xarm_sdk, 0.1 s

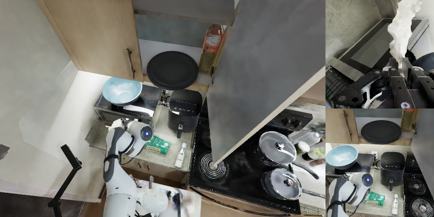R 393 233 382, 39 60 -70, 39 58 71, 14. Camera -28 -106 1320, 53 10 -84, 19 -98 0
arm.set_servo_cartesian([392.9, 232.9, 381.9, 134.4, -0.8, 146.5])
arm.set_gripper_position(138)

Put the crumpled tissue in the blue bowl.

arm.set_servo_cartesian([406.4, 243.7, 443.4, 133.6, -2.1, 136.0])
arm.set_gripper_position(0)
